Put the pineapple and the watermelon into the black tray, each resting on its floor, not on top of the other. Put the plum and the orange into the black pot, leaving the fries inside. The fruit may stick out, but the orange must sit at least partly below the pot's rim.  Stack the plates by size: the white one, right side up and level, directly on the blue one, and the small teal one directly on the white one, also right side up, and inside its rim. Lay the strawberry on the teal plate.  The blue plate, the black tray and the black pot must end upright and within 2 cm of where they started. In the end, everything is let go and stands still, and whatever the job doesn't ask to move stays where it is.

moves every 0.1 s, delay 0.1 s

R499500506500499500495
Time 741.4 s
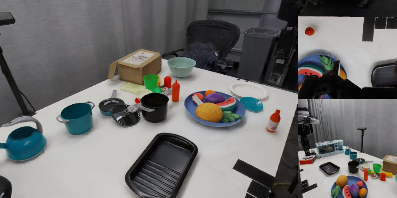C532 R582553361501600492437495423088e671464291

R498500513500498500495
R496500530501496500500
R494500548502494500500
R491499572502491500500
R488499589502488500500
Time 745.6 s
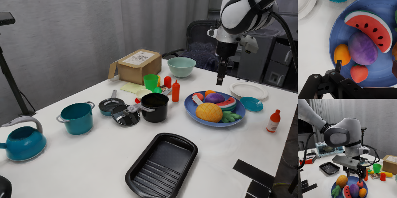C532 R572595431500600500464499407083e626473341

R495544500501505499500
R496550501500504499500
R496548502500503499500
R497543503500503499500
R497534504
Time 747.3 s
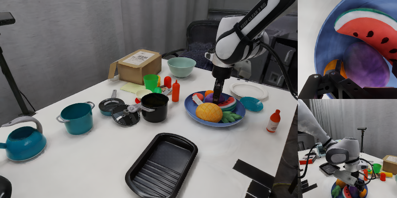C532 R572618429500600500460500408083e619481348

R498501502
R498500502
R499499502
R499499502
R499499502
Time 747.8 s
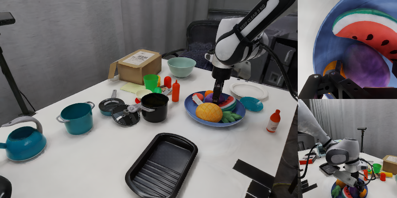C532 R572619429500600500460500409083e619481348

R499499502
hold
hold
hold
hold
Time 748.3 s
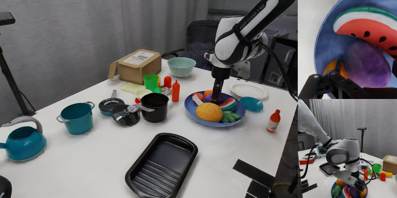C532 R571618429500600500460500409083e619481348

hold
R501500499500500499460
R501500499500500499460
R501500499500500499460
R501500499500500499460
R501500499500499499460
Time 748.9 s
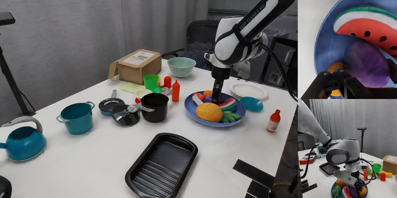C532 R571618429500600500459500409065e619481349

R501500499500499499460
R501500499500499499460
hold
hold
hold
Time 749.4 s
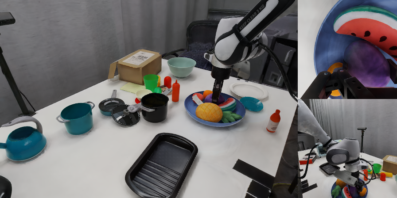C532 R571619429500600500460500408065e619481348

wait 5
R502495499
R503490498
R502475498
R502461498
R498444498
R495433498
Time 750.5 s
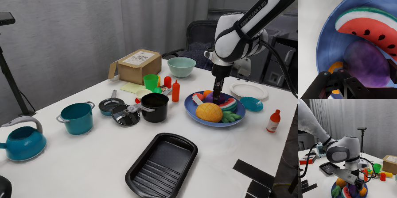C532 R572614429502600500460500408065e620480347

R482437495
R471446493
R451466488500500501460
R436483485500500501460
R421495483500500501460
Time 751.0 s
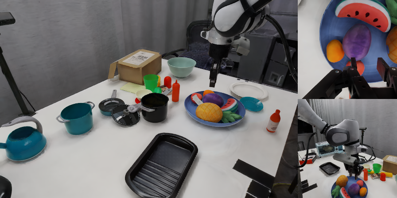C532 R563595427501600500460500408036e623474341

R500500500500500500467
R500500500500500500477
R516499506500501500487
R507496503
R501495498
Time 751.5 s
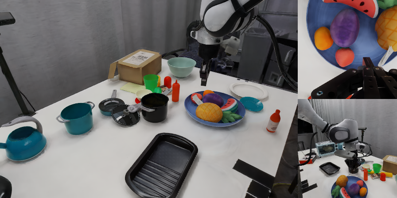C532 R555595425502600500458501409000e620476340

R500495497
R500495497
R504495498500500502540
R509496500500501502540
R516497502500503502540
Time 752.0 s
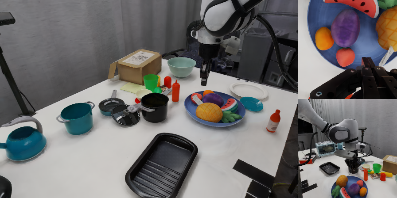C532 R555594425502600500458501409008e620476340

R522498503500505502540
R525499504500506502540
R525498504500507502540
R524502505500507503540
R522506506500508503531
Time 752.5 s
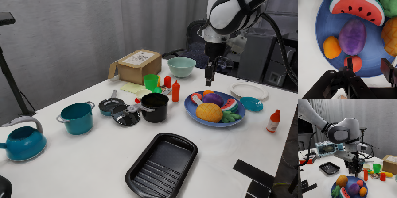C532 R562594428502600499454500411056e623475341

R518519506501507504521
R515530506501507504512
R508541504501506504500
R502548503501504504500
R498548503501503503500
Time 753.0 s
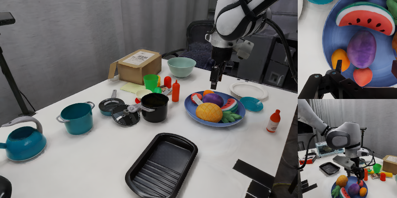C532 R569601429502600499448500414082e623475342

R496545503501502503500
R495537503500502504500
R494530503500501504500
R495521503501501504500
R495515503501501504500
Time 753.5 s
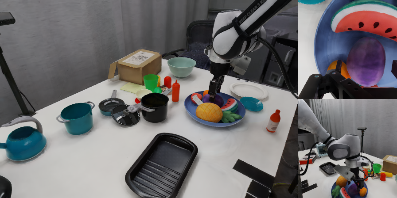C532 R570615429502600499447500415082e619480347

R496510502501501504500
R497506501501501504500
R497505501501501504500
R497504501501501504500
R497504501500501504500
R497504501500501504500
R497504501500501504500
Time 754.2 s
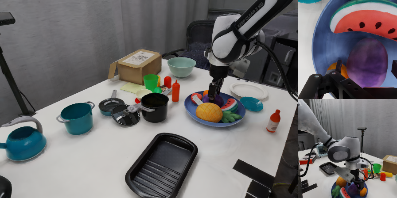C532 R570617429502600499447500415082e618481348

R498504501501500503500
R499504501
R500502500
hold
hold
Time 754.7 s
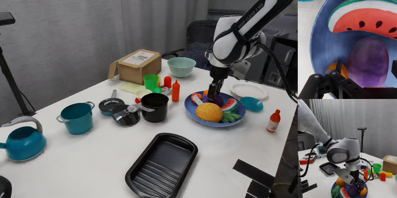C532 R569618429499600500446499416082e618481348

hold
hold
R500499500500500500460
R500499500500500500460
R500499500500500500460
